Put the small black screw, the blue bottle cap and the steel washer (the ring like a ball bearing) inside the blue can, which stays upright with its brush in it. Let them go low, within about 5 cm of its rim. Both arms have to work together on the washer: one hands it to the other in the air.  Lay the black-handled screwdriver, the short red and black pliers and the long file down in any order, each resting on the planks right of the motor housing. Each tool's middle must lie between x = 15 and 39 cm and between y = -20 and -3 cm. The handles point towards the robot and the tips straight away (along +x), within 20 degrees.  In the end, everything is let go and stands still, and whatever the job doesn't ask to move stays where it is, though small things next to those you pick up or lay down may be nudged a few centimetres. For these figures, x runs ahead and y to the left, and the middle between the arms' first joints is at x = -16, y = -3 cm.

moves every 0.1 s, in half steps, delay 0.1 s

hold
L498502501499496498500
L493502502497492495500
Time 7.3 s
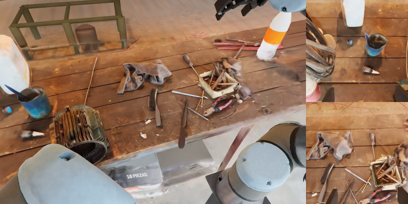C547 R558566402484586549595500530087 L362574338487589543594498533087

L488506505497486491500
L483506509493482488500
L478508512492476485500
L474512515489470482500
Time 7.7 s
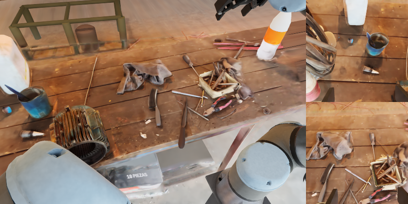C547 R558566402484586549595500530087 L360575339488590541592495538087

L469514518487464479500
L466518523485458479500
L460522528482452478500
L459526533480448477500
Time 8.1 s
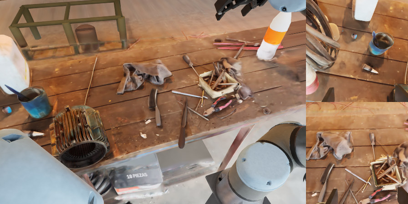C547 R558566402484586549595500530087 L357577341490593534585490552087

L455530539479444479500
L454536542477440478500
L452540548476436482500
L452544554474434484500
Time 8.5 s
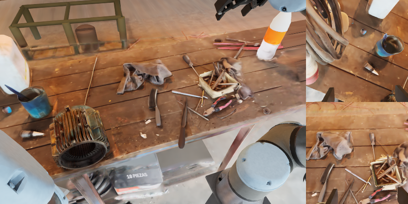C547 R558566402484586549595500530087 L351581346492597522566489574087

L452550561472432487500
L453554565473430492500
L453558572472430496500
L456564577473428500500
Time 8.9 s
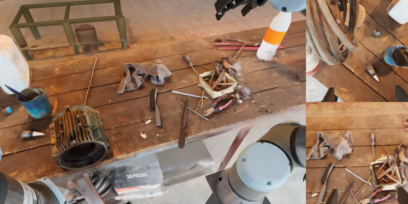C547 R558566402484586549595500530087 L345587352492599510545495589087

L461568580472428504500
L464572583472430508500
L470574587473430513500
L473578590476432518500
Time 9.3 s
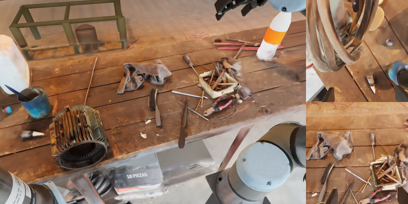C547 R558566402484586549595500530087 L341595362490599495517506598087

L479580592477434520500
L482582593480436523500
L487582592482440526500
L492582589483444528500
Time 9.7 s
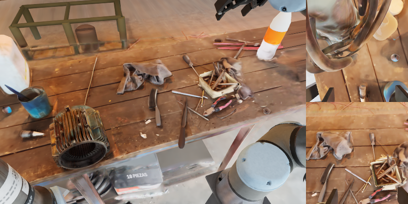C547 R558566402484586549595500530087 L338605373485597482488516598087

L497582587487448529500
L502580584488452532500
L505576579491454531500
L507572575493458531500
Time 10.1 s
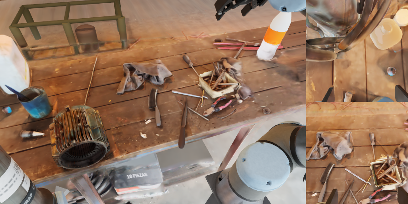C547 R558566402484586549595500530087 L338615384477593472463519591087

L508568569493464529500
L511562562496468526500
L511554553497474524500
L509546545498478520500
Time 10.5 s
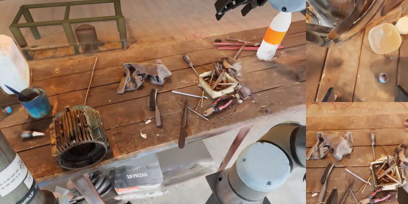C547 R558566402484586549595500530087 L338622391472590467450516585087

L508536536499484516500
L507526525498488512500
L504516516500492508500
L503510509501496504500
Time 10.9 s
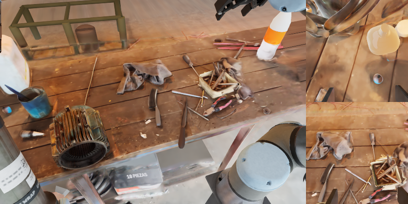C547 R558566402484586549595500530087 L339626395468588464443513581087

L502506507
L501502504
hold
hold
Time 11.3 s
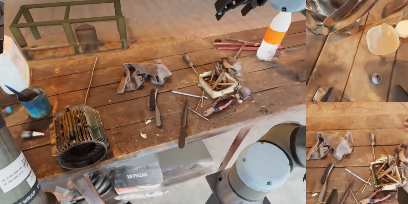C547 R558566402484586549595500530087 L340627395468588464443512581087

hold
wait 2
L494510498500500500462
L488520498498500499462
L484530497498500499462
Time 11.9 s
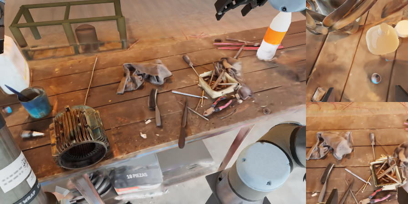C547 R558566402484586549595500530087 L339628396467588464443512581080

L478538496
L476540495498500499477
L475542494500500500493
L475542494
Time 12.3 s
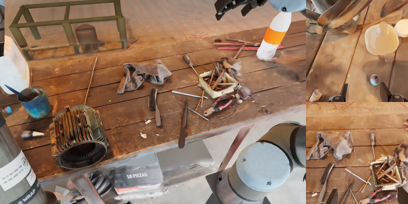C547 R558566402484586549595500530087 L337631395467587464443512581050

L475544494
L475544494
L475544494
L475544494
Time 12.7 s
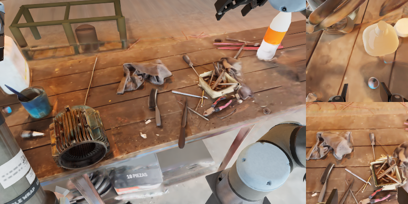C547 R558566402484586549595500530087 L334637395467588464443512581050

L475544494
L475544494
L475544494
L475542494
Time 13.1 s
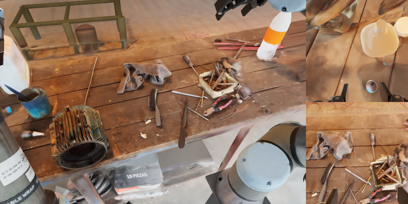C547 R558566402484586549595500530087 L331642395467588464443512581050

L475542492
L477542493
L477542493
L483534495
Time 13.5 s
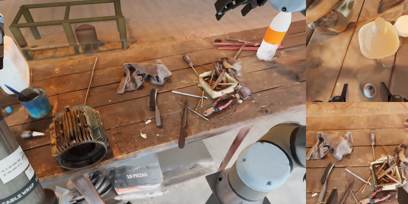C547 R558566402484586549595500530087 L328646395467588464443512581050

L485534495
L487532496
L487530496
L489530497
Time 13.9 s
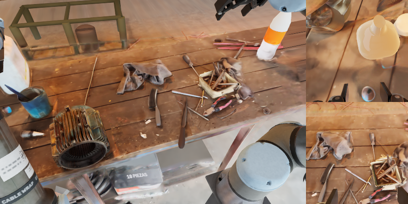C547 R558566402484586549595500530087 L326650395467588464443512581050

L491530495
L493528496
L495526496
L497524497
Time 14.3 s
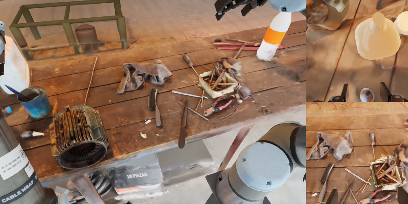C547 R558566402484586549595500530087 L326653395467588464443512581050

L499522498
L499520498
L501520496
L501518496
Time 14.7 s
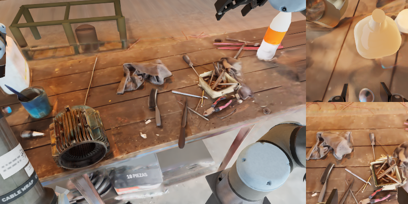C547 R558566402484586549595500530087 L326655395467588464443512581050

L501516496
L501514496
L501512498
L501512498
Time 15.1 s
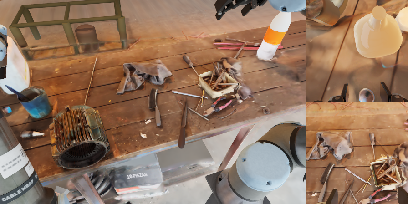C547 R558566402484586549595500530087 L326657395467587464443512581050

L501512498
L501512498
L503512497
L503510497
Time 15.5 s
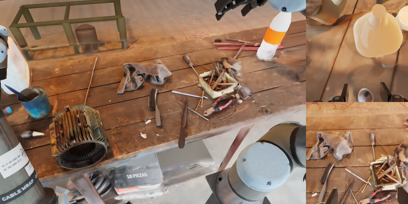C547 R558566402484586549595500530087 L326658395467587464443512581050

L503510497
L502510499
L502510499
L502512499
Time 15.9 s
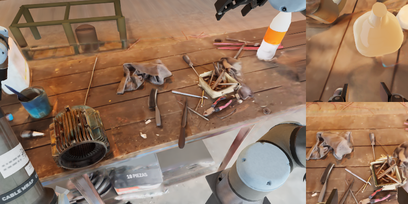C547 R558566402484586549595500530087 L326659395467587464443512581050

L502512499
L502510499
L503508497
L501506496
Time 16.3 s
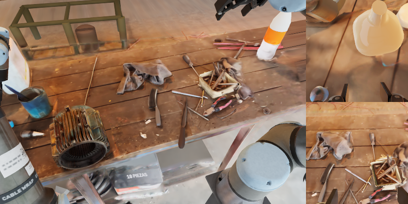C547 R558566402484586549595500530087 L326660395467587464443512581050

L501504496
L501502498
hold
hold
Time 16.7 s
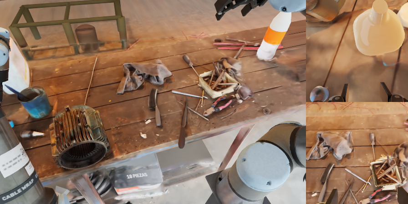C547 R558566402484586549595500530087 L326660395468587464443512581050

hold
L502490494497504495500
L505480491495510490500
L505468489494516486500
L506458487494520484500
L506454487496522484500
L508452486498522485500
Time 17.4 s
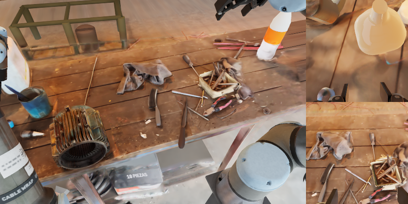C547 R558566402484586549595500530087 L327657393471588463449518584050

L509454484498522487500
L512456481499522489500
L512456481501522490500
L513458479502522492500
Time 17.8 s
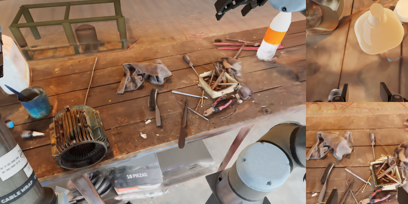C547 R558566402484586549595500530087 L328652391472590465459521588050

L513458479506522495500
L513460477507522498500
L516462476510522501500
L516464474512522502500
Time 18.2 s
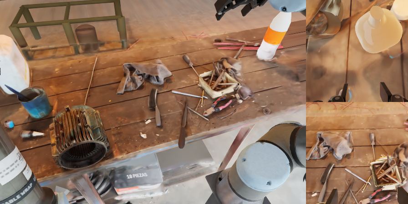C547 R558566402484586549595500530087 L330647388471591470468520593050

L519466472515522507500
L519470472519522508500
L519474470523520513500
L522476469526520516500
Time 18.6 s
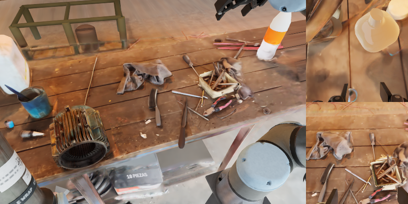C547 R558566402484586549595500530087 L333645385467592478476514596050

L522482467528520519500
L522484467531518522500
L521490465531518522500
L521492465531520522500
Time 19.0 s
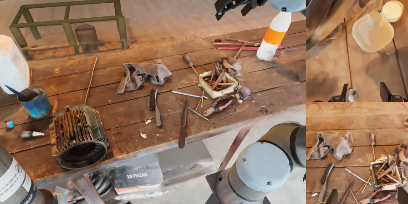C547 R558566402484586549595500530087 L335643381459591492483501598050

L519500466529524521500
L519506466525526520500
L518516470519530520500
L516522474515534519500
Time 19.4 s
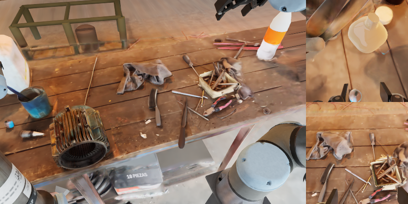C547 R558566402484586549595500530087 L338644377450586508495488599050

L515528479509536519500
L515530484507538519500
L514532488503540518500
L516536488501540517500
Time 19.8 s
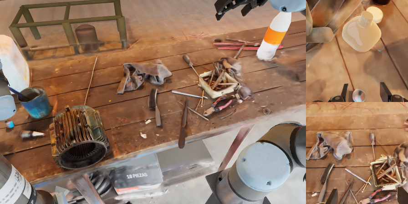C547 R558566402484586549595500530087 L339647375446582518509485598050

L516538490499540516500
L515538492499540516500
L512530495498530512500
L512528495498528512500
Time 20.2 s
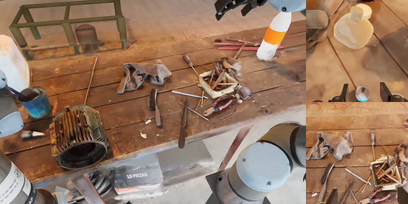C547 R558566402484586549595500530087 L341652374445579526526486596050

L511526497498526512500
L509524497499524510500
L509524497499524510500
L509522498499524510500
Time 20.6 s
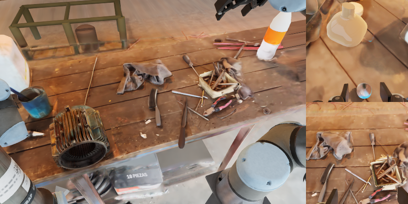C547 R558566402484586549595500530087 L343656373444577532538489592050

L509520498499522510500
L509518498500520508500
L509516498500518508500
L507516498500518508500
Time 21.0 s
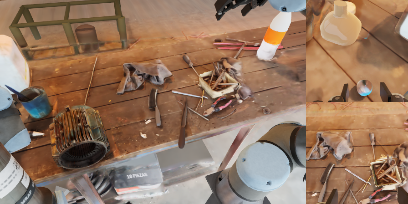C547 R558566402484586549595500530087 L344658373445575537546491588050

L506514500500516506500
L504512499500514506500
L504512499500512506500
L504510499500512506500
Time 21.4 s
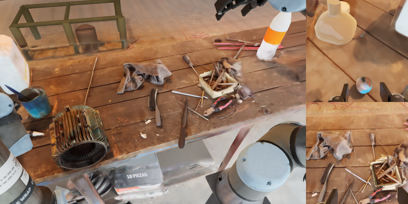C547 R558566402484586549595500530087 L345660373445574540551492585050

L504508499501510504500
L502508501501508504500
L502506501501508504500
L502506501501508504500
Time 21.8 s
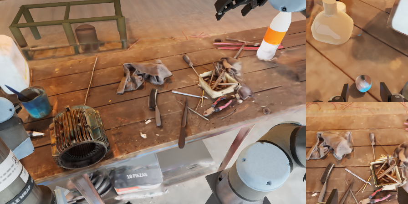C547 R558566402484586549595500530087 L346661373446572542555493583050

L502506501499508504500
L502506499499508504500
L502506499499506502500
L502506499499506502500
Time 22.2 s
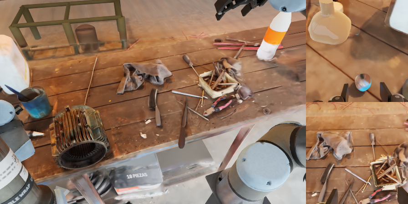C547 R558566402484586549595500530087 L346662373446572544558494581050

L502506501501506502500
L502506501501506504500
L502506501501508504500
L502506501501508504500
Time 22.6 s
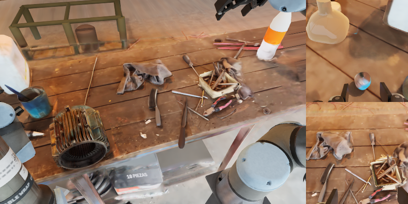C547 R558566402484586549595500530087 L346663373446571545560495580050

L502504501499506502500
hold
hold
hold
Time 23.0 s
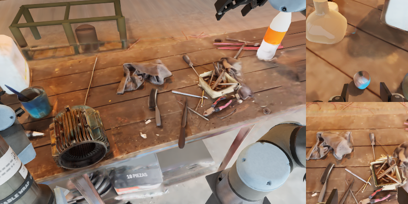C547 R558566402484586549595500530087 L347664373447571546562495578050

hold
L495506503
L489514507
L486520511
L483524516
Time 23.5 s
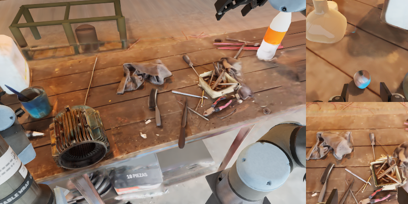C547 R558566402484586549595500530087 L346665373447571546562495578050

L480526517
L480528517
L480528517
L480528519
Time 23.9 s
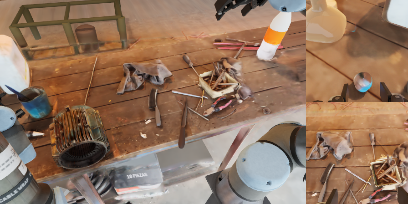C547 R558566402484586549595500530087 L344668375447571546562495578050

L480526519
L480524519
L483520516
L485518514
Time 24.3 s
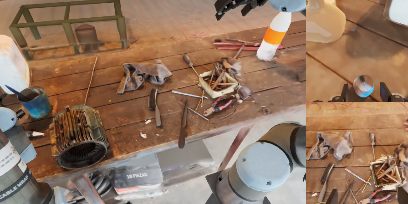C547 R558566402484586549595500530087 L342672377447571546562495578050

L489512509
L491506508
L494502505
L497500503
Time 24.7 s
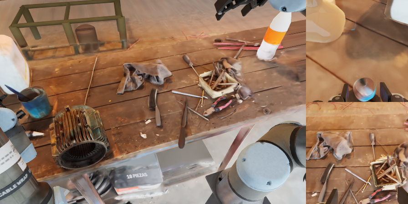C547 R558566402484586549595500530087 L341673378447571546562495578050

L498498501502500501460
L499498502502500501460
L499498502502500501460
hold
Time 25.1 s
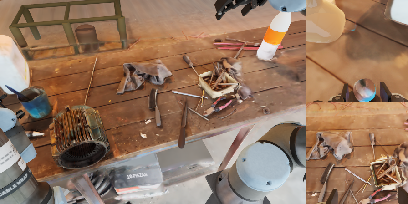C547 R558566402484586549595500530087 L341673378447571547562495578035

L500498500500500500466
L500500500500500500469
L501494498500500500468
L502488499500500500468
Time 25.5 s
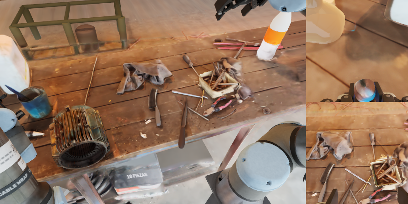C547 R558566402484586549595500530087 L341672378447571547562495578032

L506476502501502498490
L511468503502504494490
L517462505503506490490
L519460506503506489490
L521458506504508487490
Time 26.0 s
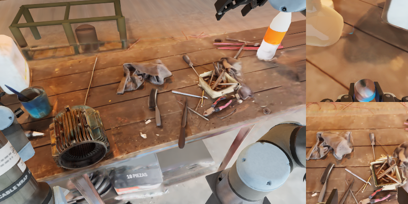C547 R558566402484586549595500530087 L342669379449571548563493577032

L521458506504508487490
L521456506504508487490
L521456506504508487490
L515466505503506489490
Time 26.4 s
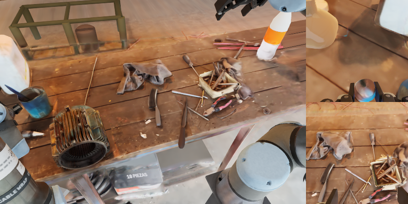C547 R558566402484586549595500530087 L345663380456573552565487575032

L511478503502504492490
L508488500
L504494499
L502498499
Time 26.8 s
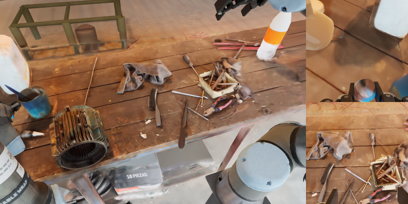C547 R558566402484586549595500530087 L346661380458574553566485574032

hold
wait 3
L504490501501502496490
L509478505502506494490
L513468506503508490490
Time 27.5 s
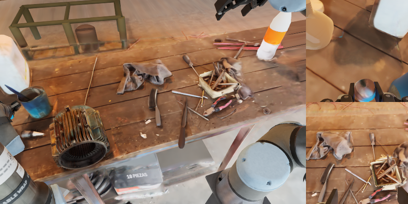C547 R558566402484586549595500530087 L346660380459574553566484573032

L517462507503508489490
L517458507504508487490
L517456507502508486490
L517454507502510486490
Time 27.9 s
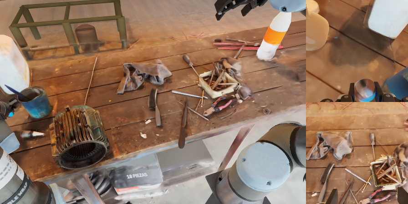C547 R558566402484586549595500530087 L348655381466576556568479571032

L514454508500510485490
L514454508496510486490
L514454508493508488490
L517456512486504490490
